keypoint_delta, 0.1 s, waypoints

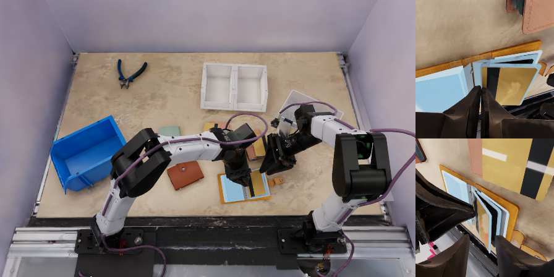R 190 903 379, -68 73 -9, 72 69 8, 30. L 124 939 349, 38 92 1, 92 -38 10, 0. Camera 959, 0 88 48, 100 0 0

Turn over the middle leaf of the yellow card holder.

R490510498503503501497497499 L495510497495503507486505505
